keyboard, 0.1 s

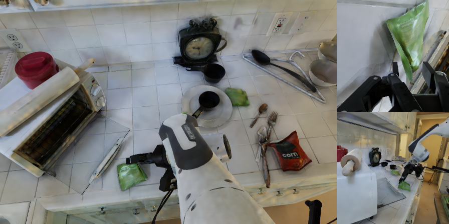R -119 730 263, -81 57 9, -57 -76 -30, 40. Camera 763, 0 84 54, 100 0 0

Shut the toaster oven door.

> d9 r1 s1 z2
